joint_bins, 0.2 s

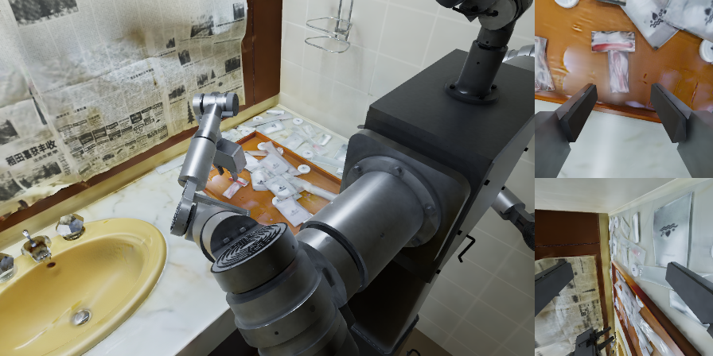R joints 63 -101 -59 -117 61 38 27, 367 -416 113, 93 2 -37, -37 0 -93, 80. L joints -135 -106 140 -63 -31 90 24, 566 24 98, 6 -26 -96, -98 -21 0, 47. Camera -133 549 864, 53 -52 -67, -71 -71 0

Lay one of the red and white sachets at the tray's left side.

128 128 128 128 128 128 128 255 122 113 132 174 131 103 133 145
